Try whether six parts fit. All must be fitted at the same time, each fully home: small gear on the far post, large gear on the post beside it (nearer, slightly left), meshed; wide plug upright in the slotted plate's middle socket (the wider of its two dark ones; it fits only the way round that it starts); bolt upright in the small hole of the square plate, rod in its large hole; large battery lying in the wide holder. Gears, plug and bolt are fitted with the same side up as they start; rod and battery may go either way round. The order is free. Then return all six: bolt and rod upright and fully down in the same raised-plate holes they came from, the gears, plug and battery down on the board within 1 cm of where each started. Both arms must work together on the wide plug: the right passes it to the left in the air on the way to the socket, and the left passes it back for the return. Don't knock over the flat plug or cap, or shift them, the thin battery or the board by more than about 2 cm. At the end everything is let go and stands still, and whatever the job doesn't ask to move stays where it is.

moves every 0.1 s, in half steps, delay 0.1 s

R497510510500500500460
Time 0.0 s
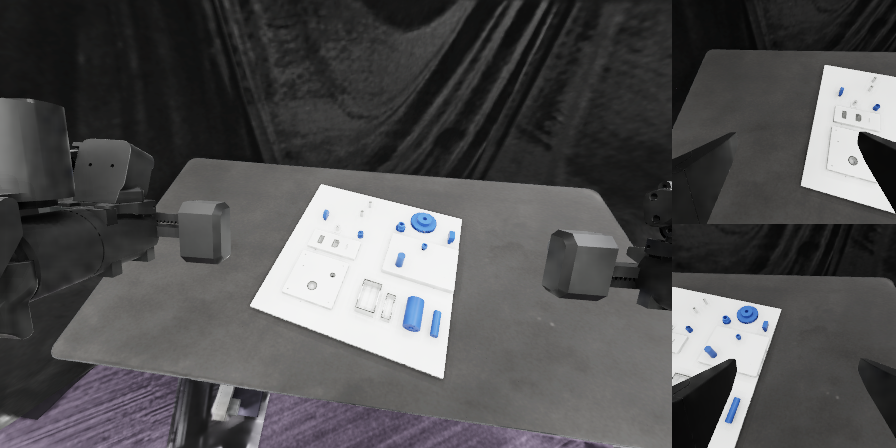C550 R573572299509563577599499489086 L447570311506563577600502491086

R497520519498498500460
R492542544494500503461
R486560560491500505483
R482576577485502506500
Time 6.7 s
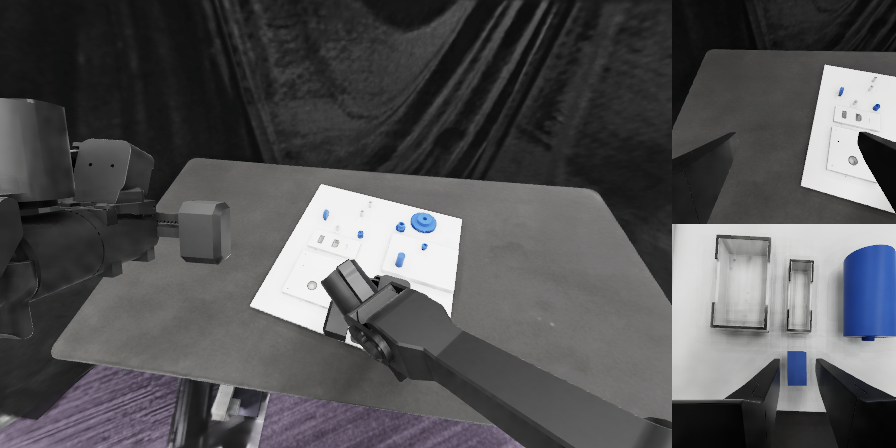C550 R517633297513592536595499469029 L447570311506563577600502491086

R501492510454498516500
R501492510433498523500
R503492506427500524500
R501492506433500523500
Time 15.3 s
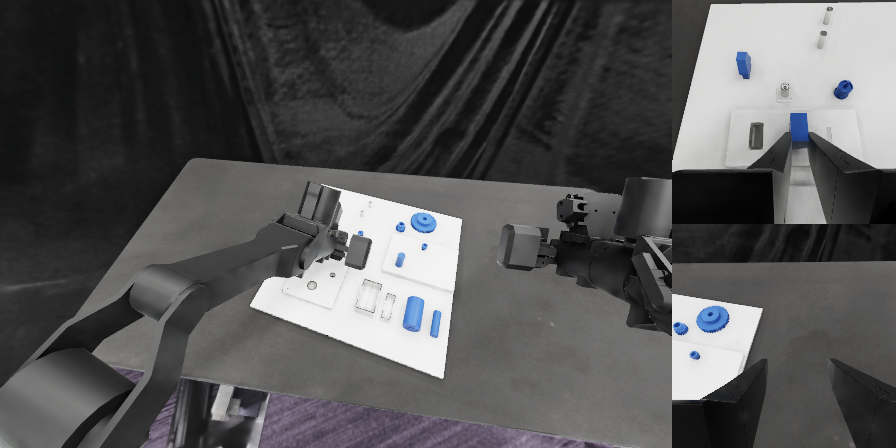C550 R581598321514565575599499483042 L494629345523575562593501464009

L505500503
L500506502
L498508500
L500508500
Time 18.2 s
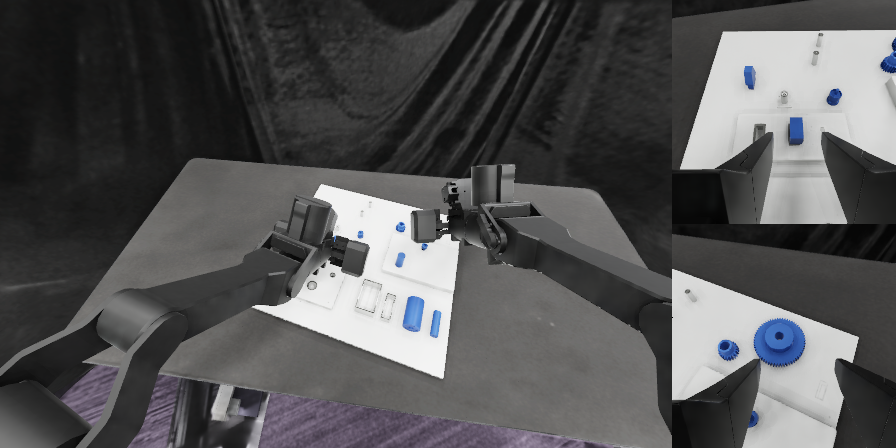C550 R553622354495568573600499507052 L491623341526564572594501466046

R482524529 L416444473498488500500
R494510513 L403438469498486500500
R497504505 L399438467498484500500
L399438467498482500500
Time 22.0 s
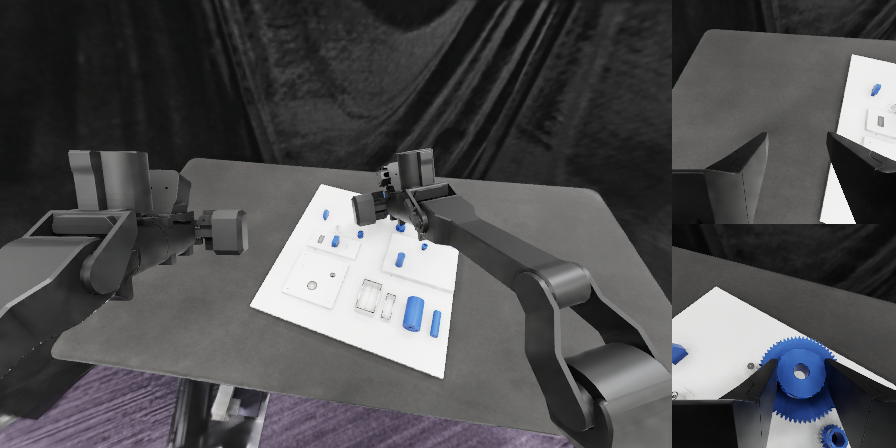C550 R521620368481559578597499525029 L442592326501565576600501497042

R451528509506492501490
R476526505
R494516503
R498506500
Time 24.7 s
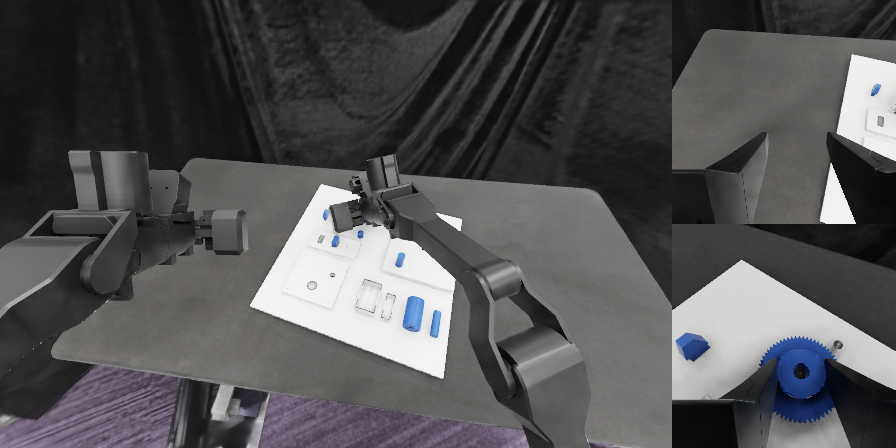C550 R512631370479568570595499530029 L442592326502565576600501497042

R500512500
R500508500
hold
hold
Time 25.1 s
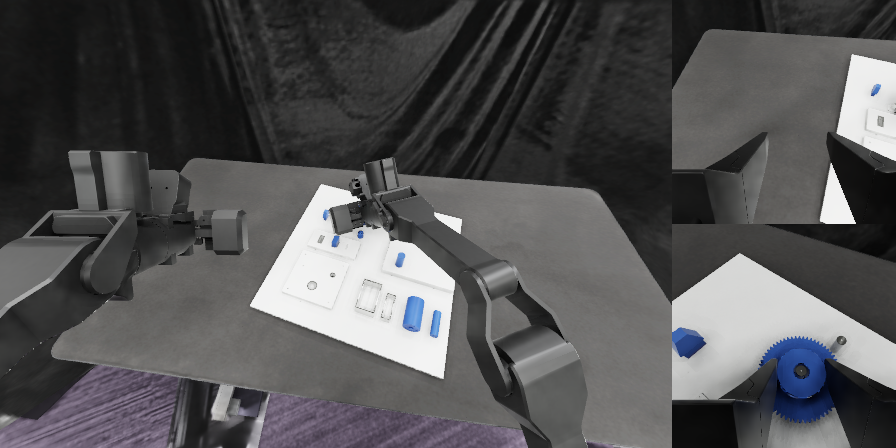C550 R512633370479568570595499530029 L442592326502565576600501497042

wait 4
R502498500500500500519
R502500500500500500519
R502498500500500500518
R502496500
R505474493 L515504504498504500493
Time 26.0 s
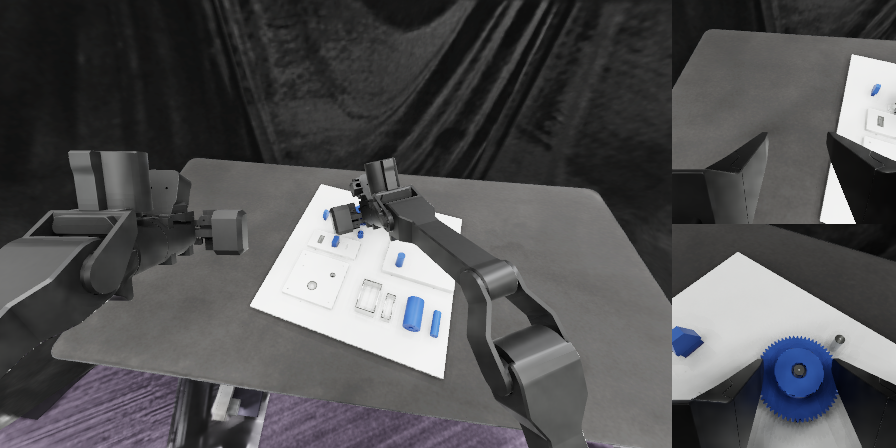C550 R512633370479568570595499530046 L442592326502565576600501497042

R506456485 L527508508500506500493
R523458475500502500500 L557520516502514500500
R538470471500504500500 L580530523502522500505
R564474455500508500500 L603536530502526500500
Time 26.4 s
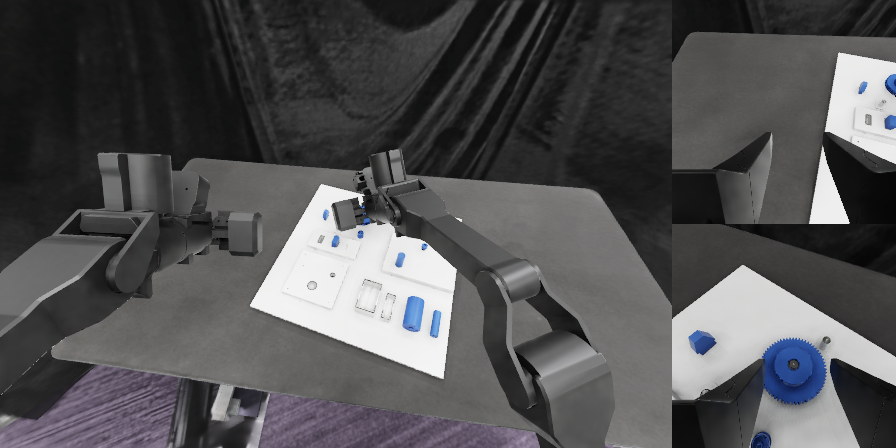C550 R516625366480568570596499529046 L452595330509565576599501488036

R583466442502512500500 L614538533502526500500
R594462435502514502500 L618540534502526500500
R598462432502514502500 L616538535504526499500
R600462432502516500500 L614538535504524499500
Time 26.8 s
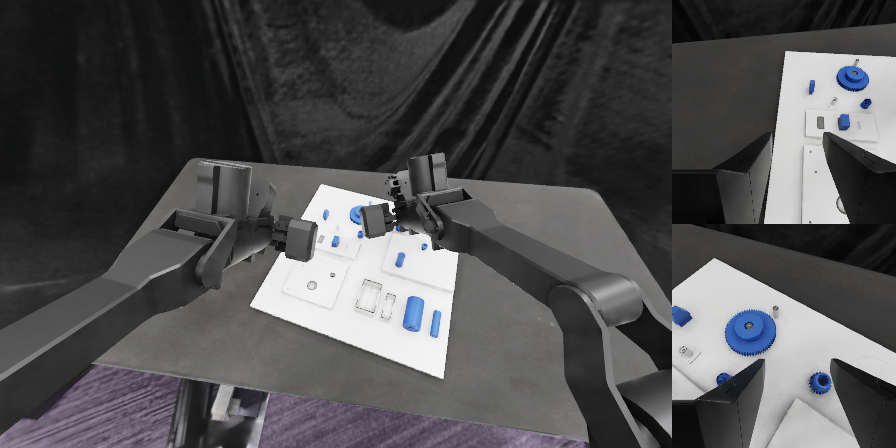C550 R533618354486567573598499520046 L475604336523564573595501469036

R598462432502518500500 L614538535504522497500
R598462432502518500500 L614536533504520497500
R598464432502518500500 L616538533504520497500
R600462432502520500500 L614538535504518497500
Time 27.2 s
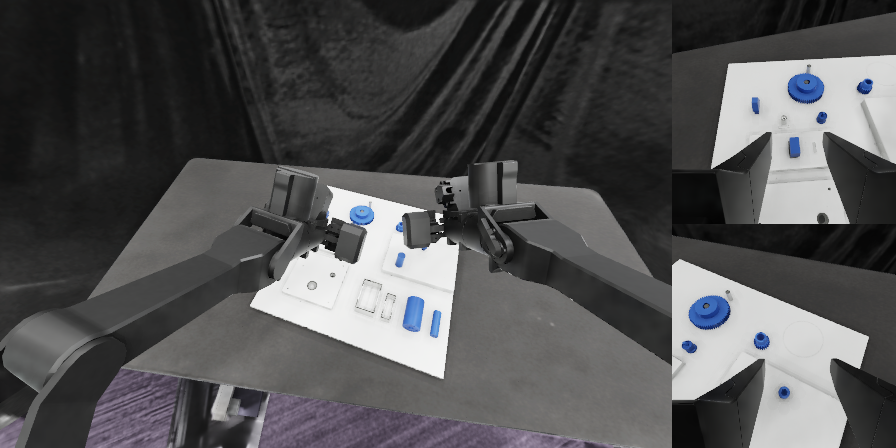C550 R553610341495566575600499508046 L498612343535562571589501455036

R599462430502522502500 L612536535506516497500
R596462432502522502500 L612534535506516497500
R594464435502522500500 L608538534504514499500
R579470445500520500500 L589532530504510499500
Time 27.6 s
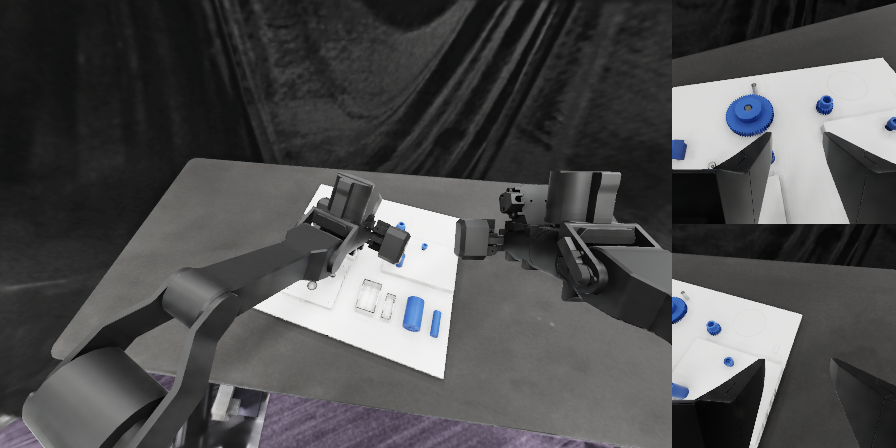C550 R570603329505565576600499495046 L518619349543559568584501446036

R564476453500518500500 L573528528502508498500
R542484470502512500500 L547520522
R528490480502506500500 L528512514
R513496490 L511506507
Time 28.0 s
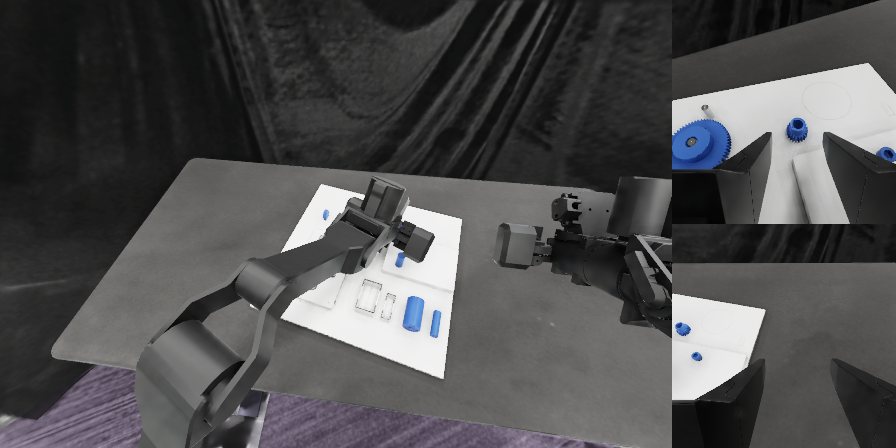C550 R581598322513564575599499484046 L531625354546558567582501442036

R505496495 L503504504
R500500498
R500500500
hold
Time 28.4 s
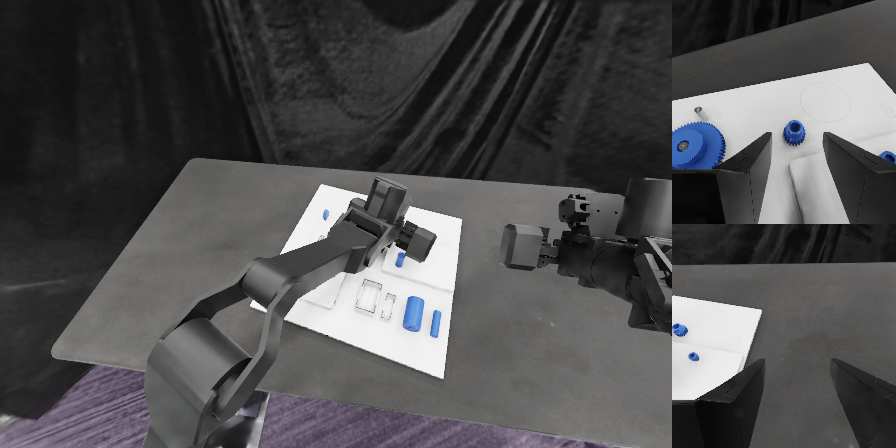C550 R582598321513564576599499484046 L532625354546559566581501442036

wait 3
L503502504502502500500
L503506508
L510516517
L515524524
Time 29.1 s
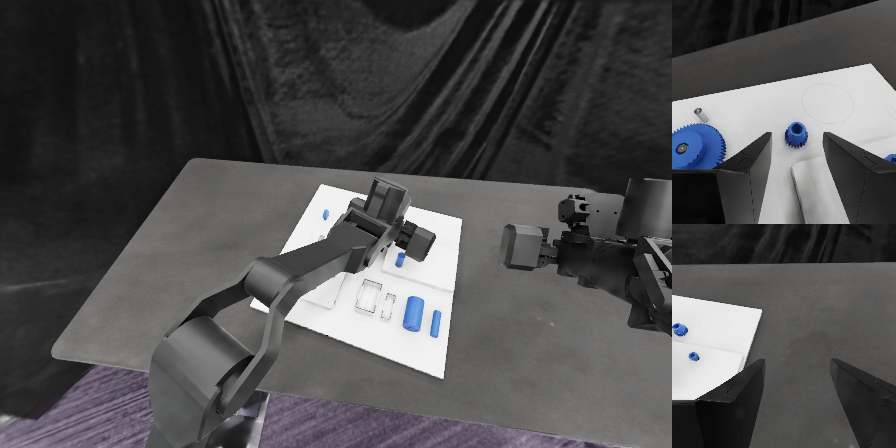C550 R582598321513564576599499484046 L532626356547558567582501442036

L515526524500500500493
L513524522500500500493
L510514515500500500493
L507510509
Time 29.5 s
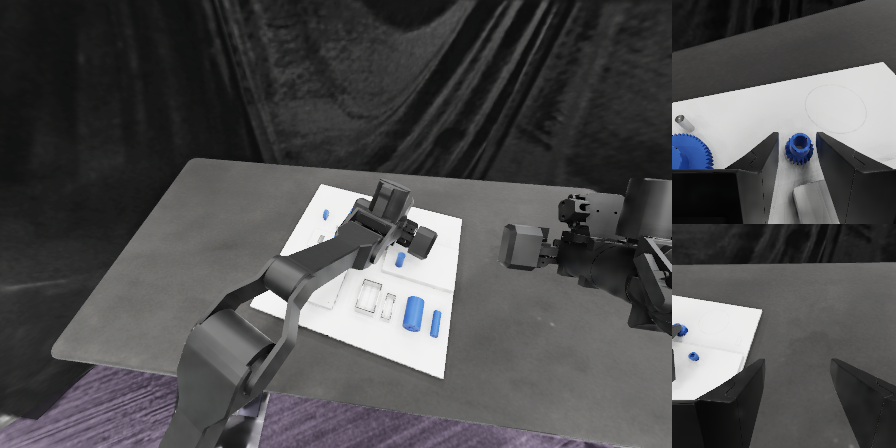C550 R582598321513564576599499484046 L535631360547558567581501442027

L503502506500500500473
L502502502500500500482
L500500500500500500487
L500502498500502500488
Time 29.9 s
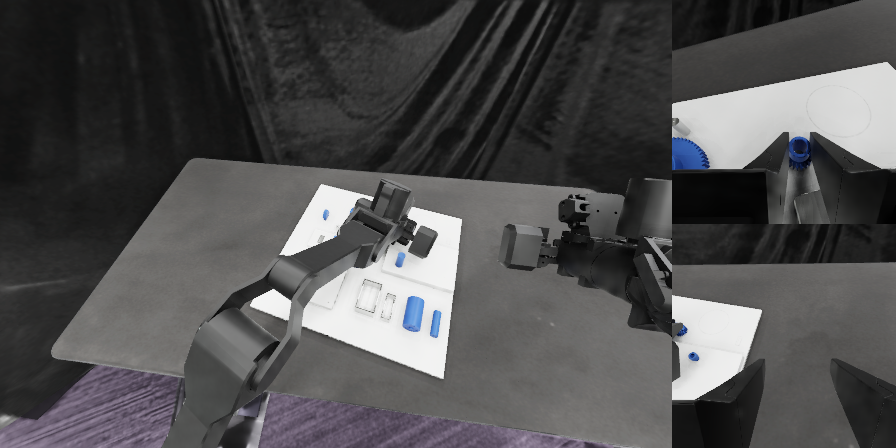C550 R582598321513564576599499484046 L535632361547558567582501442012

L500490498500502500488
L500480498
L495464505
L489450510504500497490
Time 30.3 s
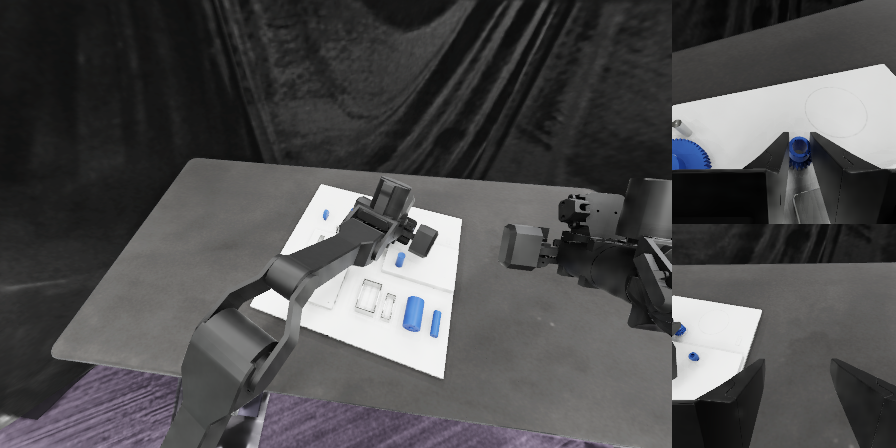C550 R582598321513564576599499484046 L535629361547558566581501442012

L466446531507500493490
L446446550509500491490
L432468564513500490490
L432484566515500490490
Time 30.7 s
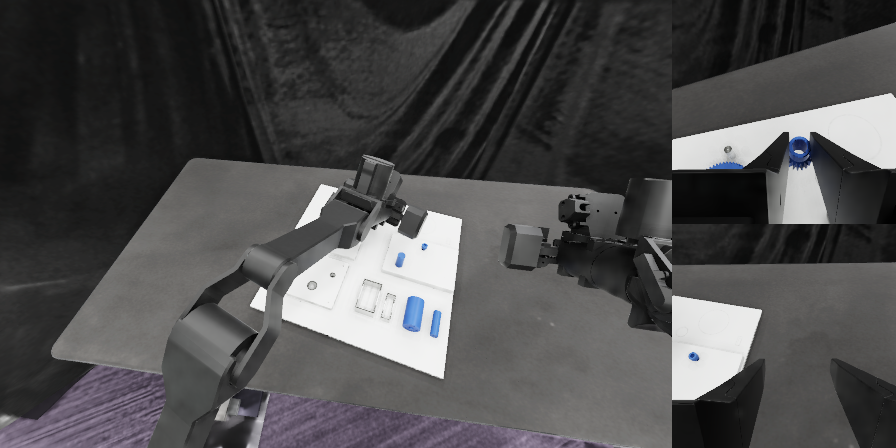C550 R582598321513564576599499484046 L528620368549553569581500442012

L447514552511502492490
L459530540509502495490
L481530521506502497490
L493524507
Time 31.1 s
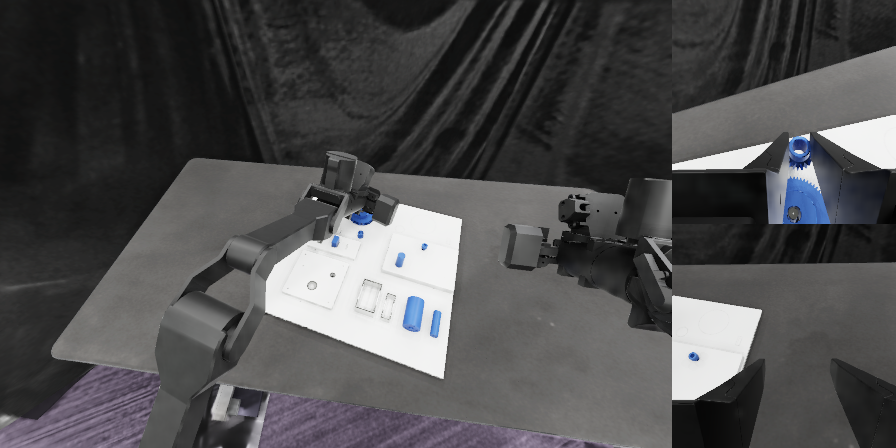C550 R582598321513564576599499484046 L518623378552545572581500442012

L500514500
L498506500
hold
hold
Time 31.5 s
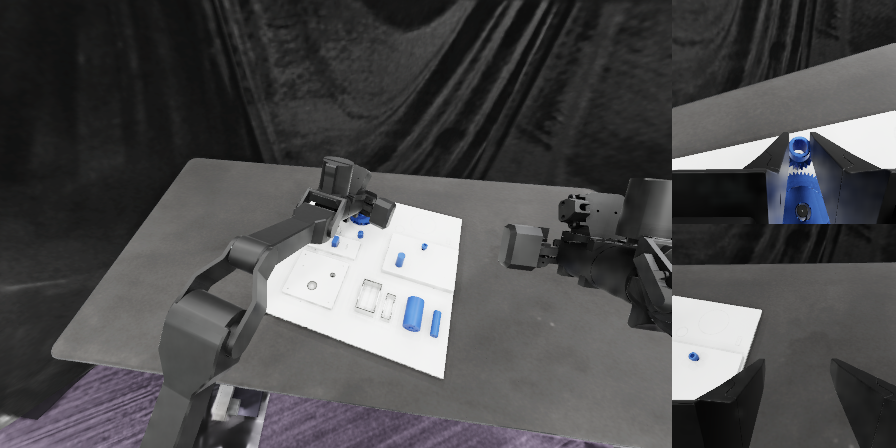C550 R582598321513564576599499484046 L517625378553545572581500441012

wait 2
L500504500
L502506502
L502510502
L502508502
L501506504498500500490
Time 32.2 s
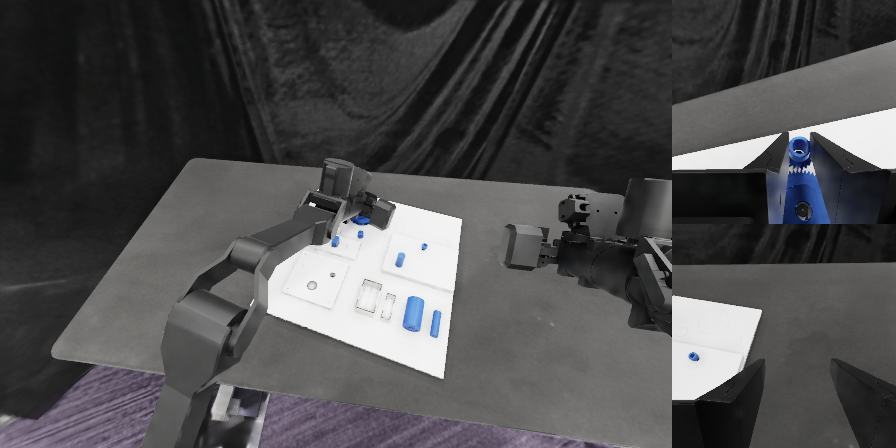C550 R582598321513564576599499484046 L517627378553545572581500441012

L503506506496500503490
L505508505487500512490
L505510503478498519490
L504514501484500516490
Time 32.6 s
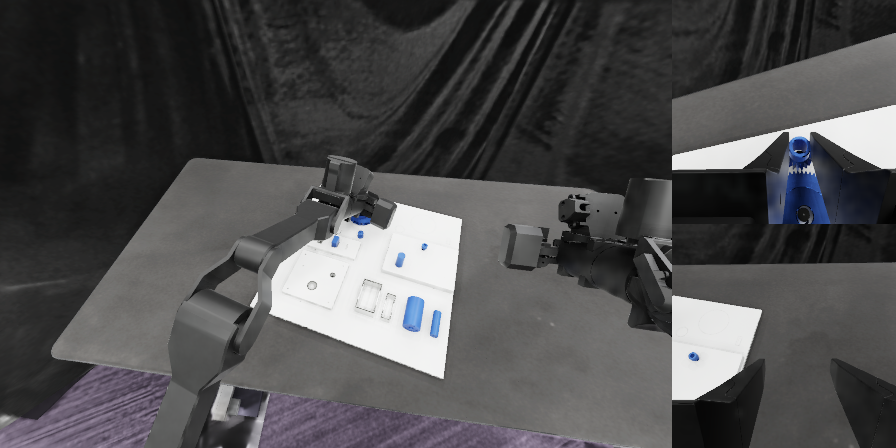C550 R582598321513564576599499484046 L518628379549554568581500441012

L500518502493500507490
L500522502
L500518500
L500508500
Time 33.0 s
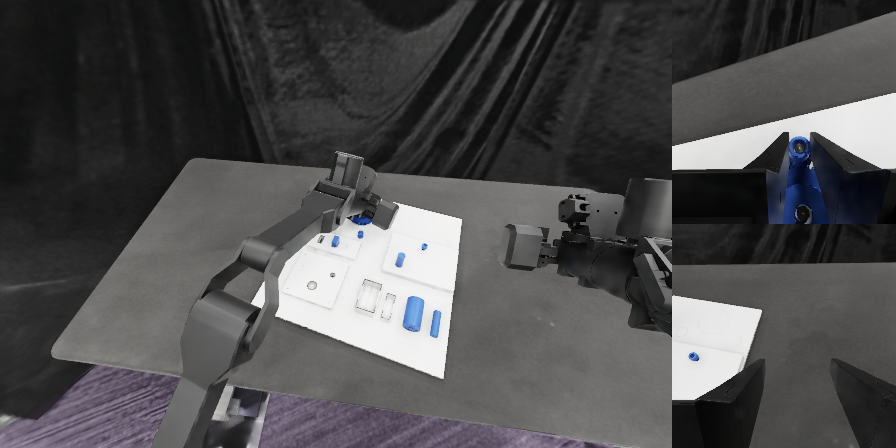C550 R582598321513564576599499484046 L518631379547558566581501441012

L500504500
hold
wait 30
L500500500500500500517
L498500500500500500518
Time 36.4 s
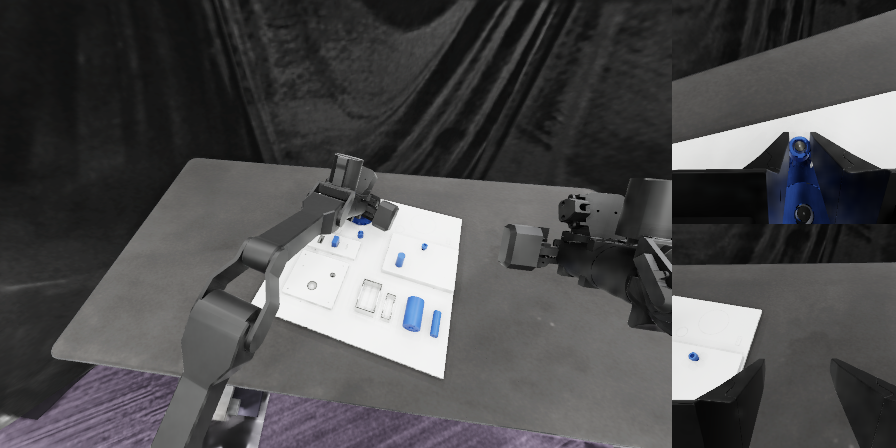C550 R582598321513564576599499484046 L518632379547558566581501441012

L502498498500500500516
L502496498
L495478491
L492458485
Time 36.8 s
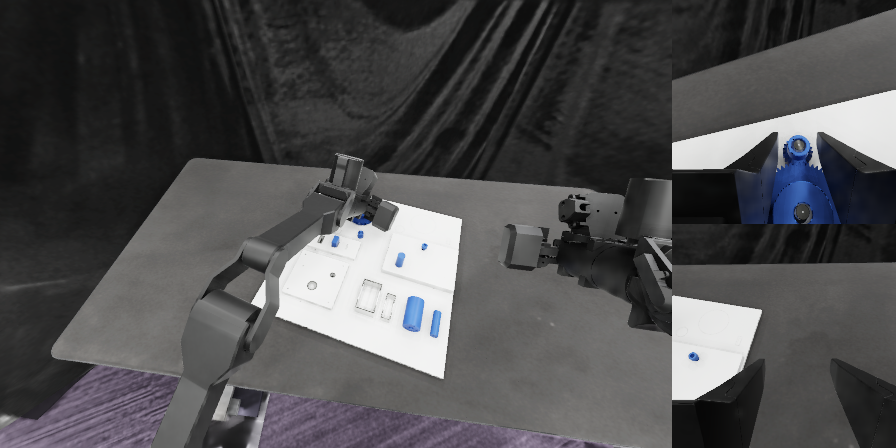C550 R582598321513564576599499484046 L518632379547558566581501441027

L493444467500500500508
L501442449498500500508
L510456414494502503505
L515468389494502503500
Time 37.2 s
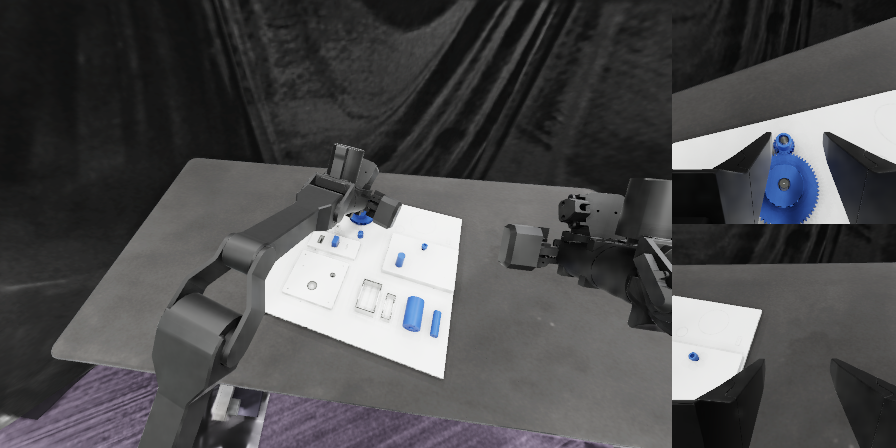C550 R582598321513564576599499484046 L518621371547559566581501441036

L519486374492504503500
L519494374492504503500
L520504378495504505500
L520512382495506505500
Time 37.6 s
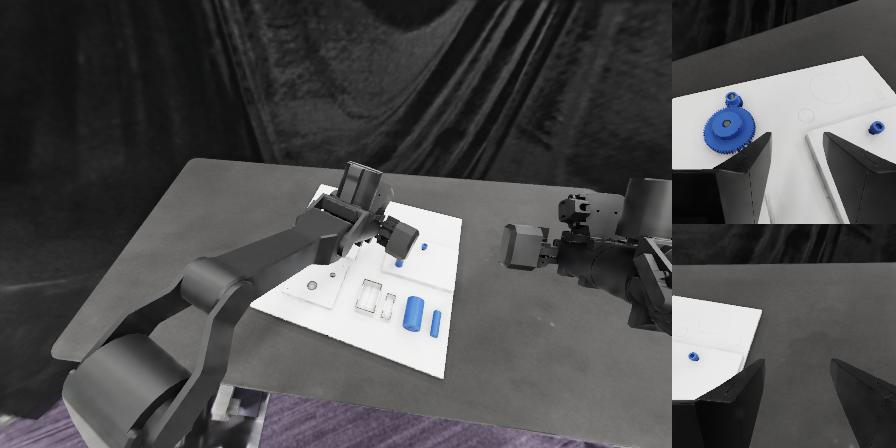C550 R582598321513564576599499484046 L522617344547563561579501438036

L519522405497506505500
L518528423496506503500
L514526458
L510522483
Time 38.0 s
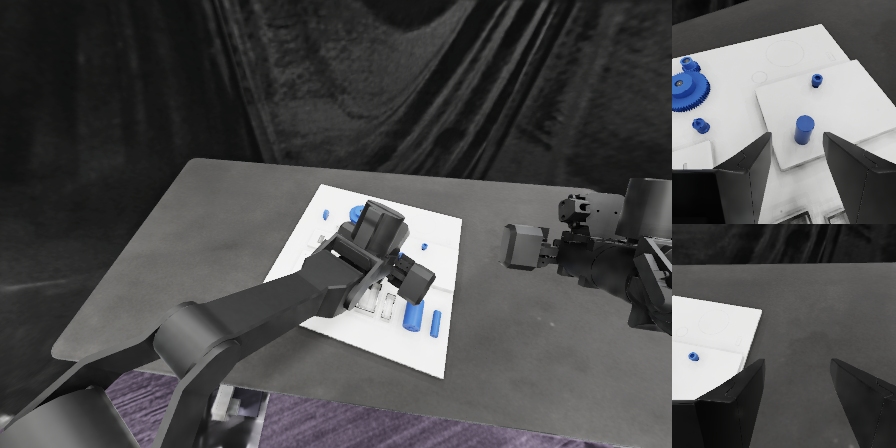C550 R582598321513564576599499484046 L526621329548566558576501435036

L504510497
L500504500
hold
hold
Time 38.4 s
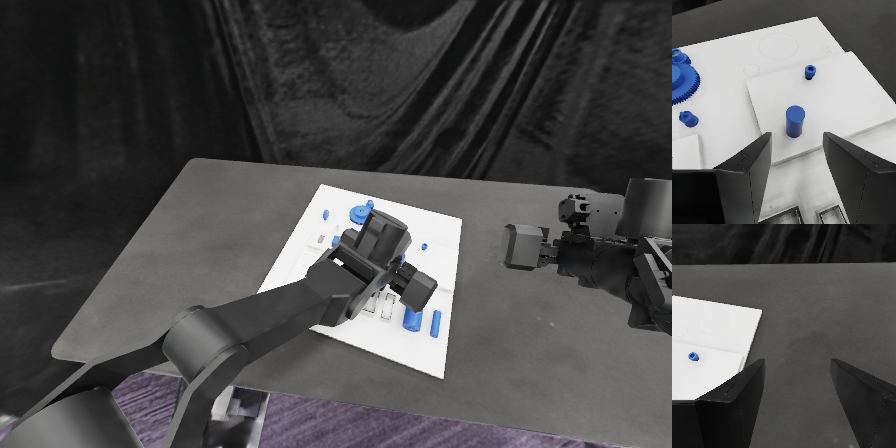C550 R582598321513564576599499484046 L526623328548566558576501435036

hold
L502504502
L505508505
L510518515
L515526520
L515528522500500500493
L515526518500500500493
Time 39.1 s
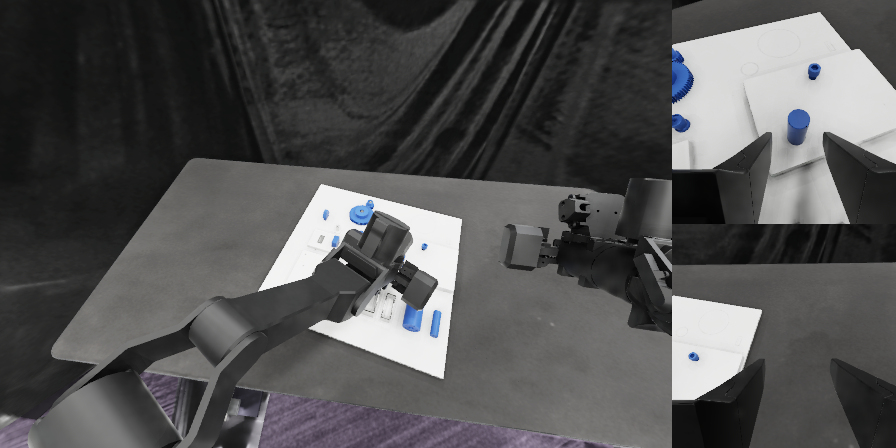C550 R582598321513564576599499484046 L529628331548566558576501435031

L510518513500500500492
L507512509
L503504506500500500472
L500502502500500500481
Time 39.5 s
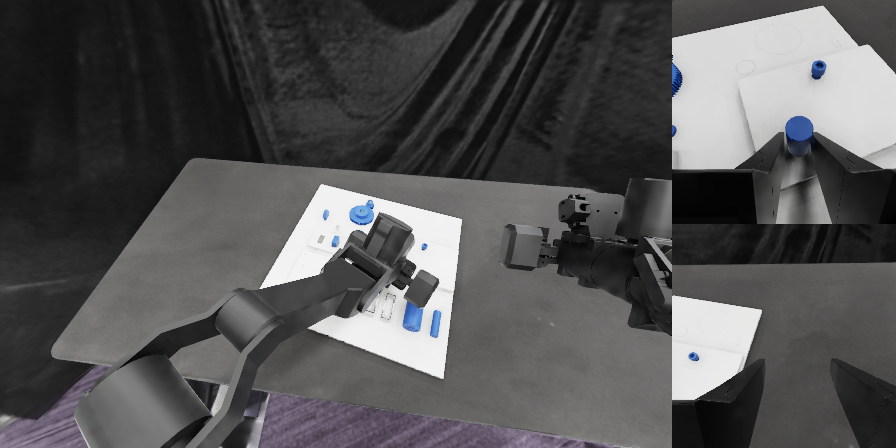C550 R582598321513564576599499484046 L531631333548566558576501435014

L498500500500500500487
L500500500500500500487
L500498500498500500487
L502490502
L500486502
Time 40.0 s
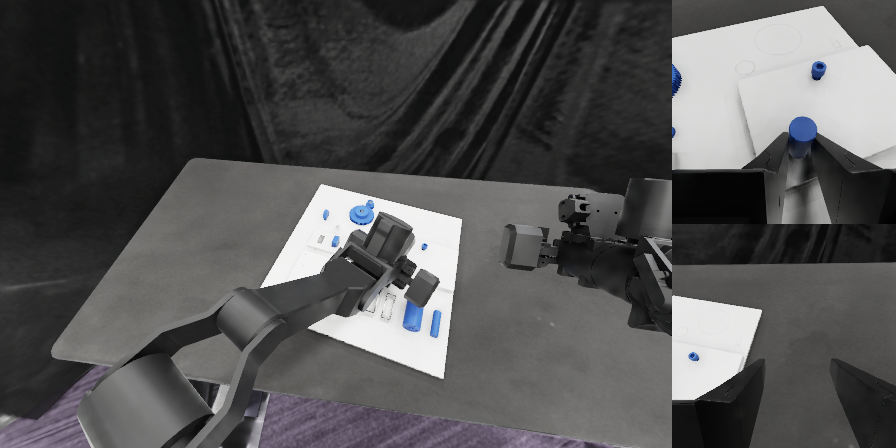C550 R582598321513564576599499484046 L530631333548566557576501435013

L500480500
L500474500
L500472500
L500470500
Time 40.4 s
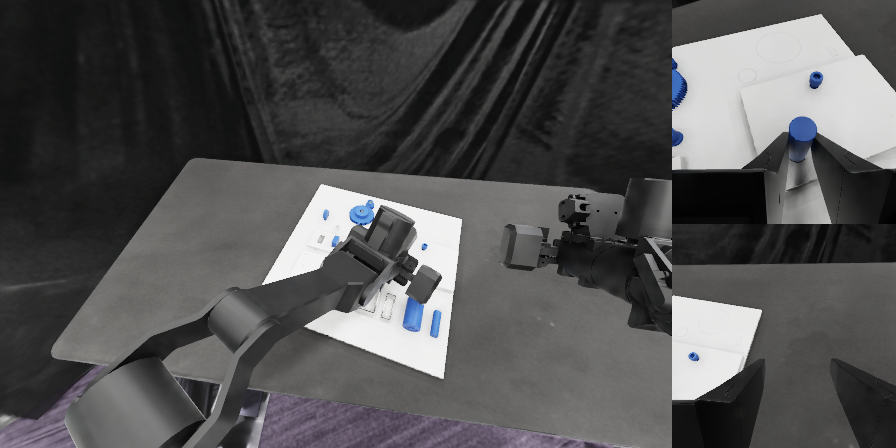C550 R582598321513564576599499484046 L531626333548566557576501435013

L500468500
L479476495498498502490
L458486490497494505490
L425498482493490507490
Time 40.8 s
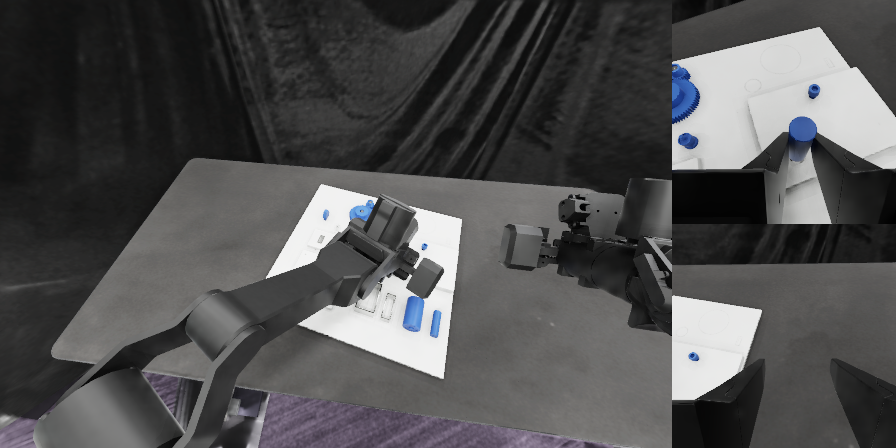C550 R582598321513564576599499484046 L528622333547567557577501436013

L402504475491486507490
L387510473489484508490
L385512471487482508490
L387514471487480508490
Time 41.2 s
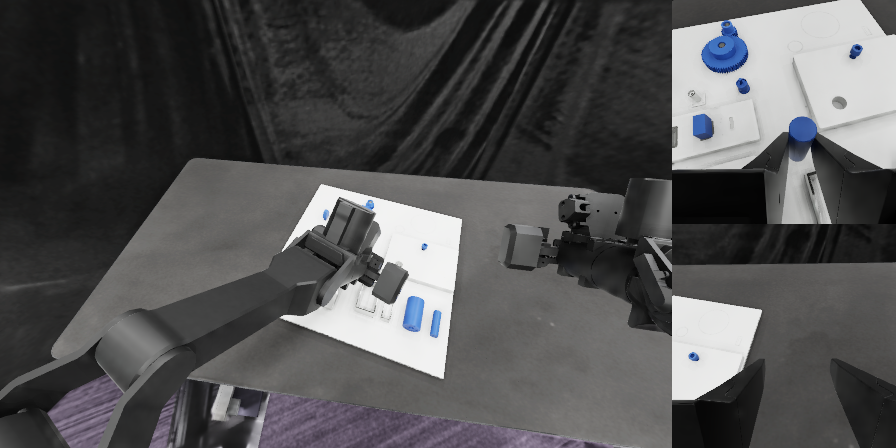C550 R582598321513564576599499484046 L506622327537574557584501445013

L389516471489480508490
L408520474491484505490
L427520480492486503490
L454518488494490503490
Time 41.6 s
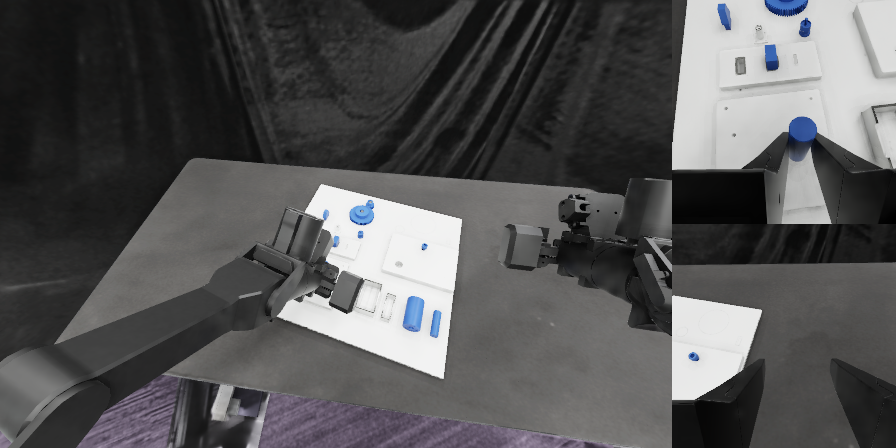C550 R582598321513564576599499484046 L487625322527579556590501456013

L473516494496494503490
L492508499
L498504498
hold
